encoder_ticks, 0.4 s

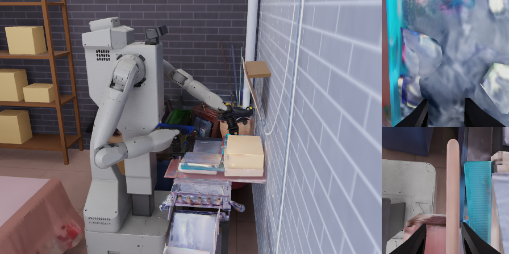R joints 19 -21 38 119 51 -33 68, 221 55 16, 0 49 -87, 100 6 3, 38. L joints 39 61 -68 -90 97 40 -31, 584 367 43, 36 -2 -93, -7 -100 0, 35. Camera 509 -1811 905, -10 93 -34, 99 11 0
2262,1811,2476,3398,2634,1676,2820,38,2494,2741,1276,1019,3147,2498,1700,35

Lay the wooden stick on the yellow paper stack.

2261,1808,2475,3394,2635,1676,2821,30,2494,2741,1276,1019,3147,2498,1700,29
